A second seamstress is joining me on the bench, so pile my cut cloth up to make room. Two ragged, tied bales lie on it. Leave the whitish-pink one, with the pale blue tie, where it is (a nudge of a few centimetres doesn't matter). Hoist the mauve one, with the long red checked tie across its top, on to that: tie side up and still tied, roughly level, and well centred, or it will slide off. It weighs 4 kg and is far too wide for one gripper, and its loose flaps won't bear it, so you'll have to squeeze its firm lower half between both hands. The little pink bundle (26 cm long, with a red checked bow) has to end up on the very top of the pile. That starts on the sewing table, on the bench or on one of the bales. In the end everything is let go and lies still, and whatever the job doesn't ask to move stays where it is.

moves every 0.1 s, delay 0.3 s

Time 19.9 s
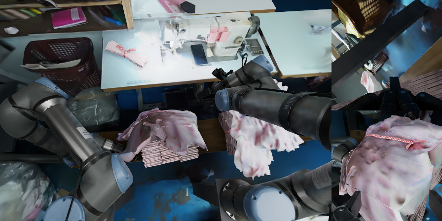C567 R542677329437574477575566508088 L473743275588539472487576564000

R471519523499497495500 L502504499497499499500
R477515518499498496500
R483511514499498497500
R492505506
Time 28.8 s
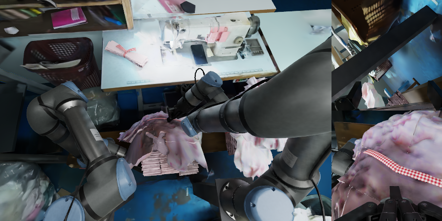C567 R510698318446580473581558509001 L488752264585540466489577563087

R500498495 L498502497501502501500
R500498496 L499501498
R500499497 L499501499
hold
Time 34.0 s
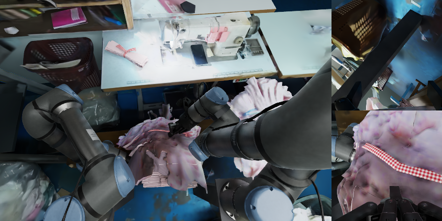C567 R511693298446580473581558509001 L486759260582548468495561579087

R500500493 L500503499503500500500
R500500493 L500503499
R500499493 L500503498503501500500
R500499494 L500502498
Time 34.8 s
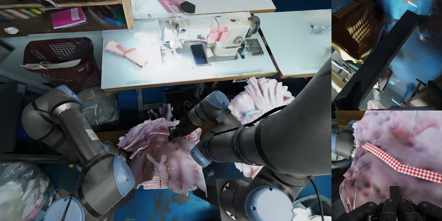C567 R511693293446580473581558509001 L486761260582549469496557582087

hold
hold
hold
hold
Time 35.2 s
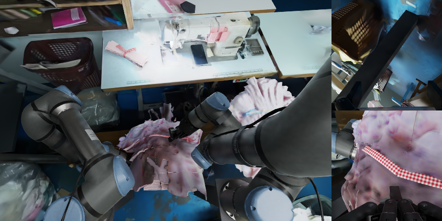C567 R511693292446580473581558509001 L486761259581550470496556583087

R503499501499502499540
R507497502497505498540
R513496503493509497540
R517495503491512496540
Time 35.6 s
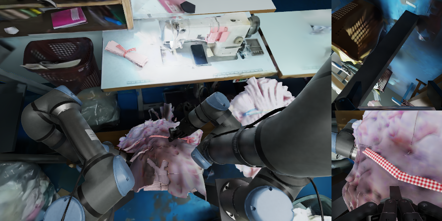C567 R511693292446580473581558509001 L486761259581550470496556583087

R521496503489515495540
R523496503487516494540
R525498502486518493535
R525499502485518493522
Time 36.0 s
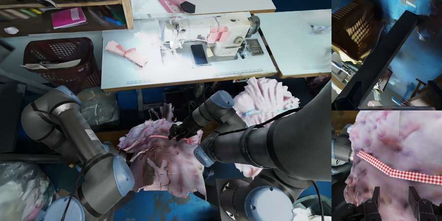C567 R515692293446580473584555495047 L486761259581550470496556583087

R525501500485518493510
R524502499484518493500
R523503498485518493500
R523504498485518493500
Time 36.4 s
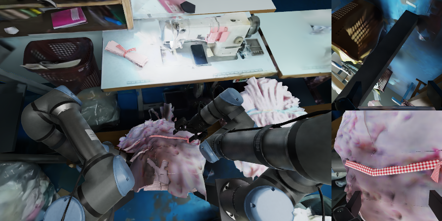C567 R524691294447580471584544468088 L486761259581550470496556583087

R524506497485517493500
R524507496484517493500
R523508496484517493500
R523509495484518493500
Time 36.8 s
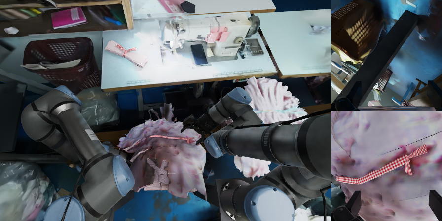C567 R533692293447578467577528442088 L486761259581550470496556583087

R523510494484518493500
R523511493484518493500
R523513492484517494500
R523514492485517494500
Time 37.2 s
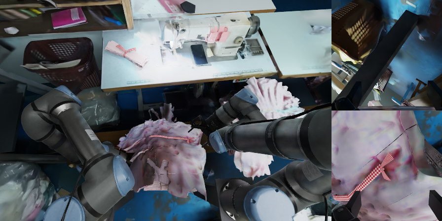C567 R542695292446576464564508423088 L486761259581550470496556583087

R522515491485517494500
R521516490485518494500
R520518489485517494500
R519518489486516495500
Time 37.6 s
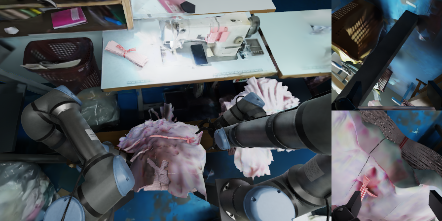C567 R550700289444573461545488412088 L486761259581550470496556583087

R516519489488514495500
R515521488488513496500
R511522488489512497500
R509523488490511497500
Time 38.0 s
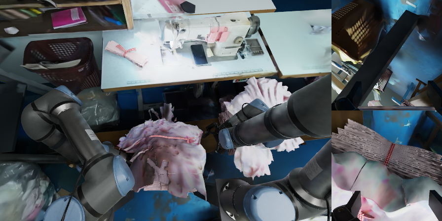C567 R557706285441571460524469408088 L486761259581550470496556583087

R505522489492508498500
R503522489493506498500
R500520490495505499500
R498520490496504499500
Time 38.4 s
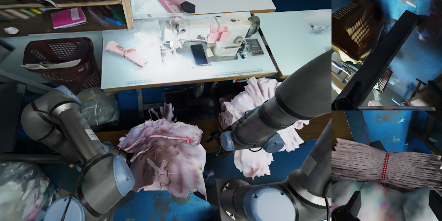C567 R561714281439568460509456411088 L486761259581550470496556583087

R497519489496503500500
R497519490496502500500
R496519491497502500500
R496519491497502500500
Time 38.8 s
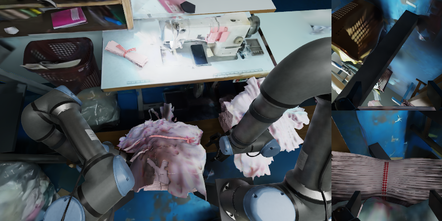C567 R561721277437567460503451413088 L486761259581550470496556583087

R495519490497501501500
R496519491497501501500
R495519491
R496519492498501500500
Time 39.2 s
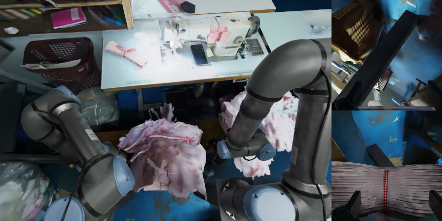C567 R560728274436565459501447415088 L486761259581550470496556583087

R495519492
R495520493497501501500
R496516494
R497513496
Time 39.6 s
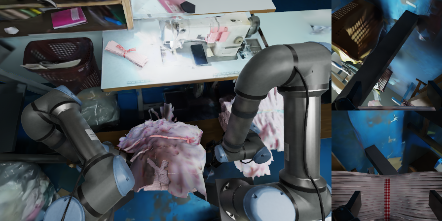C567 R558735271435563458501445416088 L486761259581550470496556583087

R499506498
R499503499
hold
hold
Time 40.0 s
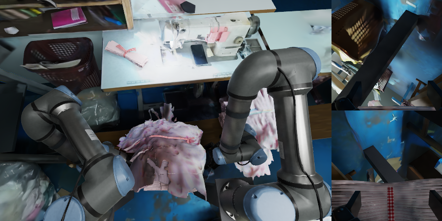C567 R557740269434562457501444417088 L486761259581550470496556583087

R498505498
R497509497499500500500
R496514495
R496514496498500501500
R495516495
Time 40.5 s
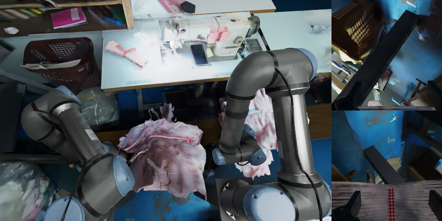C567 R557741269434562457501443418088 L486761259581550470496556583087

R495515496499499501500
R495515495
R495515496499498501500
R495515496
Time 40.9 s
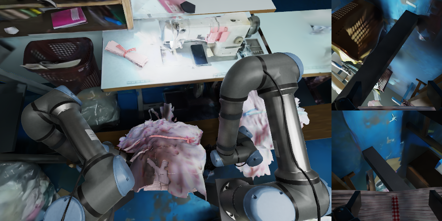C567 R555747267434561456501442419088 L486761259581550470496556583087

R495514497
R495512497499499501500
R495512497
R495511496499498501500
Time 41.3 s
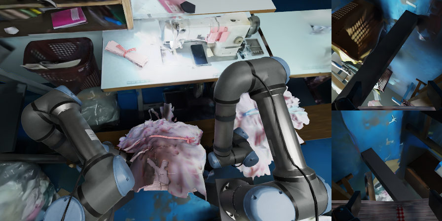C567 R553752266434560454503442419088 L486761259581550470496556583087

R496511495
R495513496
R497509497499499501500
R498506497
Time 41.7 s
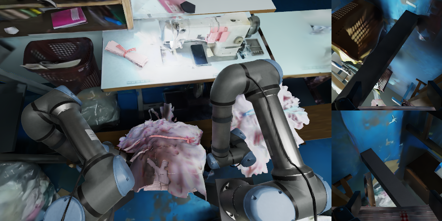C567 R552756266435559453505441419088 L486761259581550470496556583087

R498505498
R500501498
R500501498
hold
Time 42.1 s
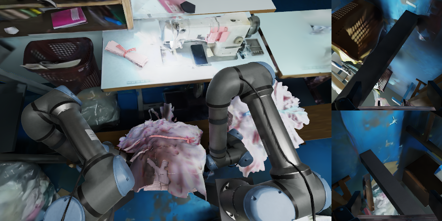C567 R551758265435559452507441419088 L486761259581550470496556583087

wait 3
R497501498499500502500
R493502497498500504500
R490503497498500505500
R489504497497501506500
R500500500500500500500
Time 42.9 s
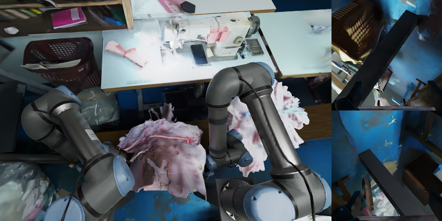C567 R550759265434558451508441420088 L486761259581550470496556583087

R500500500
R509496503501499497500
R508497504
R504499502
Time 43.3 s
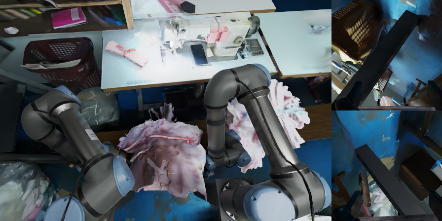C567 R548759264432554450510440421088 L486761259581550470496556583087

hold
hold
hold
hold
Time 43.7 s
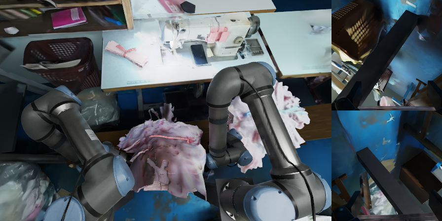C567 R550758265434556450509440420088 L486761259581550470496556583087

R501500501
R502499501
R503499501
R503499501
R503500500
R503500501
R503500501
R503499501
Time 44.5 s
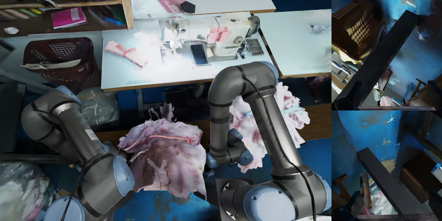C567 R551758265434556450509440420088 L486761259581550470496556583087

R503500501
R503500501
R503500501
R503500501
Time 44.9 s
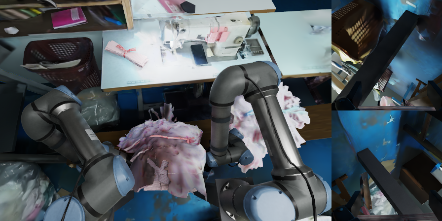C567 R552758265434556450510440420088 L486761259581550470496556583087

R503500501
R503500501
R503499501
R503500501
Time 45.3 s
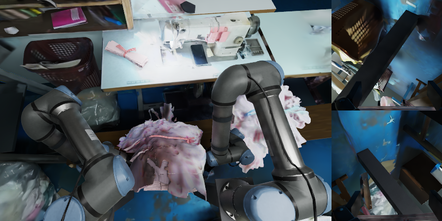C567 R553758265434556450510440420088 L486761259581550470496556583087

R503500501
R503500501
R502500501
hold
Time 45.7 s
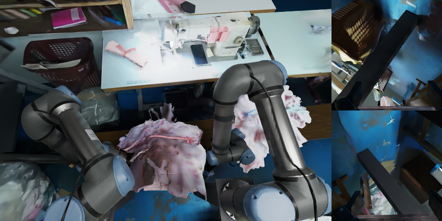C567 R554758265434556450510441420088 L486761259581550470496556583087

hold
hold
hold
hold
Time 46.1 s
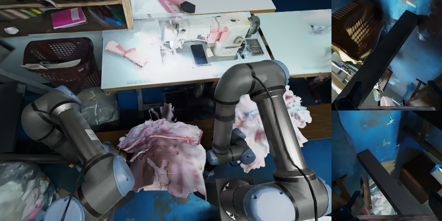C567 R555758265434556450509440420088 L486761259581550470496556583087

R499500500
R497501499
R494502498500501501500
R492502497
R490502497500501502500
R488503497499500502500
R487504497499500503500
R488503497499500503500
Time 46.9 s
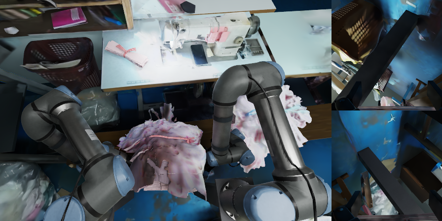C567 R553758265432555451509441420088 L486761259581550470496556583087

R488503497499501503500
R488503497499501504500
R489503497499501504500
R490502497499501504500
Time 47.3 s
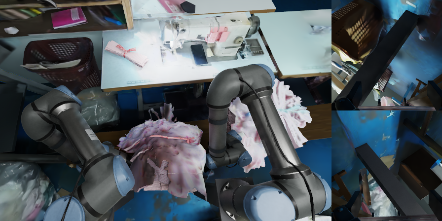C567 R548760264430552451511440421088 L486761259581550470496556583087

R492502498
R494502499
R497501499
hold
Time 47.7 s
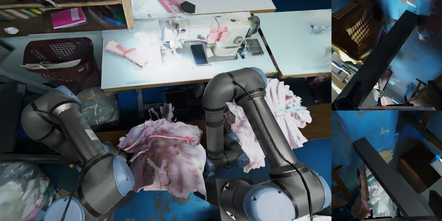C567 R544761264427548452512440421088 L486761259581550470496556583087

hold
hold
hold
hold
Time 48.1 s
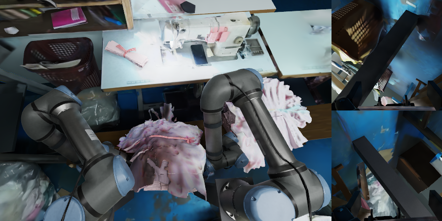C567 R543761264427548452512440421088 L486761259581550470496556583087

R499500499
R497500499
R496499500
R496499500500501500500
R496499500
R496500499
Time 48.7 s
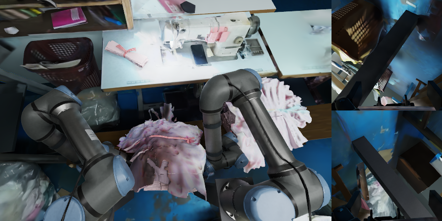C567 R543761263427548452513440421088 L486761259581550470496556583087

R497500500
hold
hold
hold
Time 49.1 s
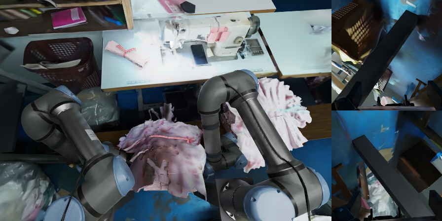C567 R541761263426548452512440421088 L486761259581550470496556583087

hold
R499500501
R498499501
R497499500
R497500500
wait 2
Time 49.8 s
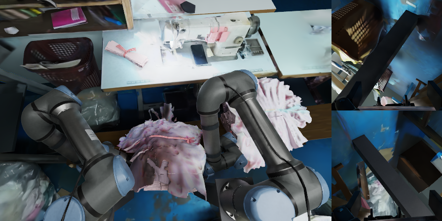C567 R541761263426548452512440421088 L486761259581550470496556583087

hold
hold
R499499500
R499499500
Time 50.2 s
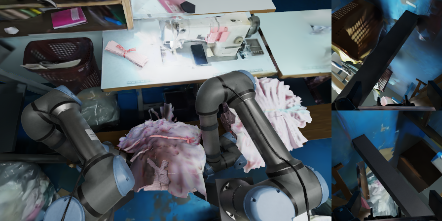C567 R540761263426548452512440421088 L486761259581550470496556583087

R498498501
R498498501
R498498501
R498498501
R499498501
R499498501
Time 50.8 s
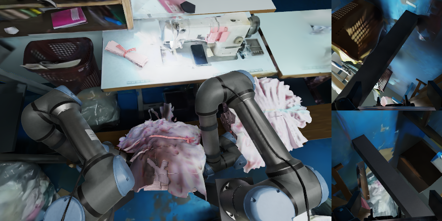C567 R540760263427548452512439421088 L486761259582550470496556583087

hold
R499499501
R499499501
R499498501
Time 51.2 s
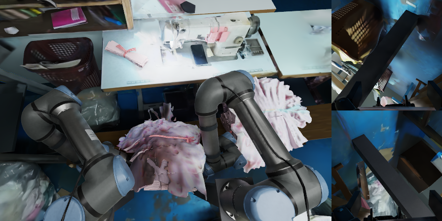C567 R539760263427548452512439421088 L486761259582550470496556583087

R499498501
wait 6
R499499501 L500501500
L501501499501500500500
R499500501501501500500 L501502499
R500501501502500500500 L500502499503500500500
R500502500 L500503499
R500503499503499500500 L500504499503500501500
R500503500503500501500 L501504499503500501500
R500503500504500501500 L500504499504499501500
R501503500 L500503499504499500500
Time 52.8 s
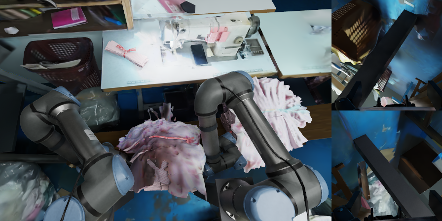C567 R539761263427549453512441420088 L486762259582550471496554584087

R500503500503499500500 L501503499503499500500
R501504500503499500500 L501504499503500500500
R500503500504499500500 L501504499503500500500
R501504500503500500500 L501503499503500500500
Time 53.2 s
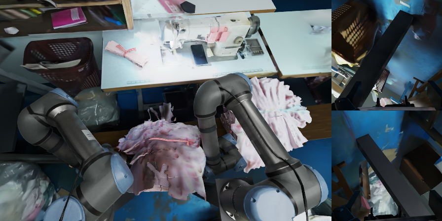C567 R540762263426550455512444418088 L486763259581552474495550586087

R501503501503499499500 L501503499503499500500
R501504501503499500500 L501503499503499500500
R501503501503499500500 L502503499503499500500
R500503501503499500500 L502503499503499501500
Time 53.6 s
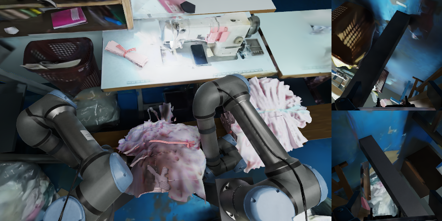C567 R540764263427553456513448416088 L487765258581553477495547588087

R501502501 L502502499
R501502501502499500500 L501502499502499500500
R501502501502499500500 L501502499502500500500
R500502501
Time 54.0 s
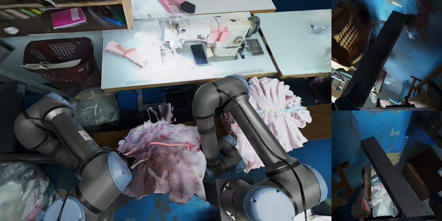C567 R540765263428554457514451414088 L487766258581555480493544590087

hold
R500500500 L500500500501500500500
L501500499
hold
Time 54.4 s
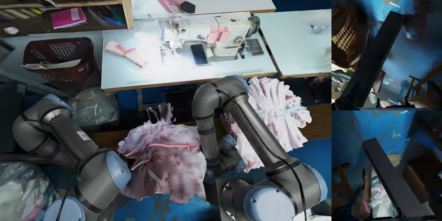C567 R540765264429555457515453413088 L487767258581555481493542591087

hold
hold
hold
hold
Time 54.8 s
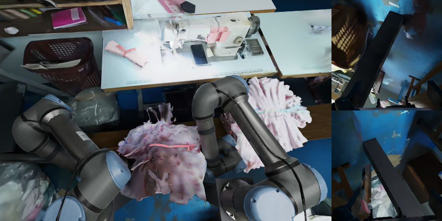C567 R540766264429555457515453413088 L487767258581555481493541591087

R500500501501500500500
hold
R500501501 L500501500
R500501500501500500500 L500501499501500500500
R501502500502499500500 L501502499
R501503500503499500500 L501503499502500501500
R501503500503499501500 L501504498502500501500
R501503501503499501500 L501504499503500501500
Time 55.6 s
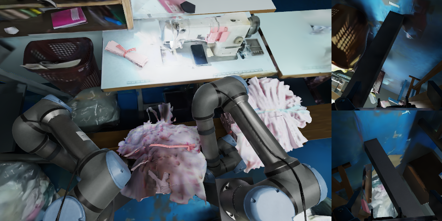C567 R541766264429556458515454412088 L487767258581555482493541591087

R502503501503499501500 L501503498
R502503501503499500500 L501503498503500501500
R502503501503499500500 L502503498
R502503501503499501500 L502502498503500501500
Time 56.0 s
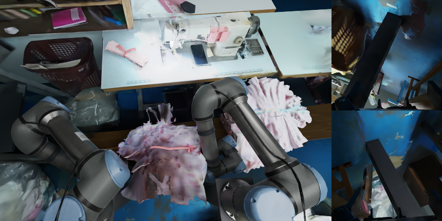C567 R541767264429557459517457411088 L488768257581557483493538592087

R502503501503499501500 L502502498
R502503501503499501500 L502502498503500501500
R502503501503499501500 L502503498
R502503501503499501500 L502503498503500502500
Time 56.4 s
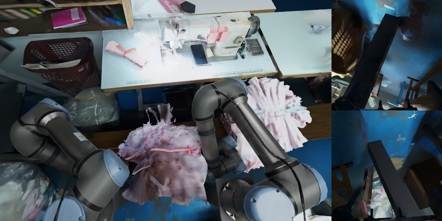C567 R542768264429558460518461410088 L488769257580558485492535593087

R503504501503499501500 L503504498
R503505500503499500500 L503504498503500502500
R503506500503499501500 L503505498
R502505500503500501500 L502505498503500501500
